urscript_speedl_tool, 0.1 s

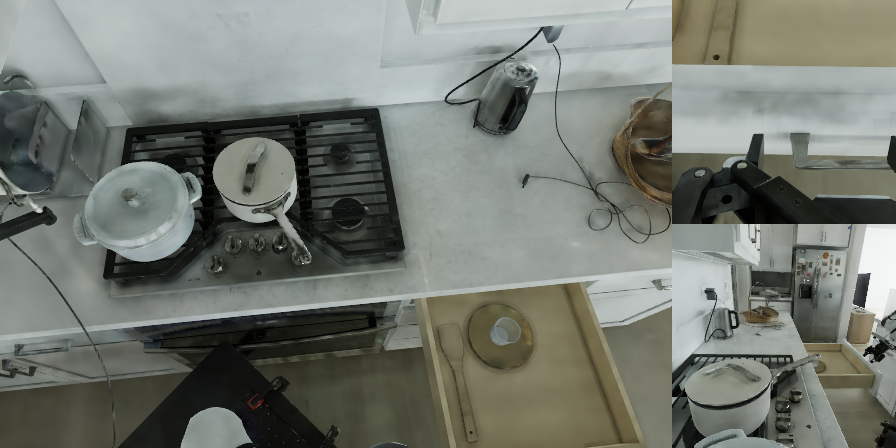R 467 1164 -79, -8 71 70, 99 1 11, 88. Camera 1050, 0 89 46, 100 0 0

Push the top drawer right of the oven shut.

speedl(in_tool([0.001, -0.001, 0.004, 0.00, 0.00, 0.00]), a=5)
rq_move(0)
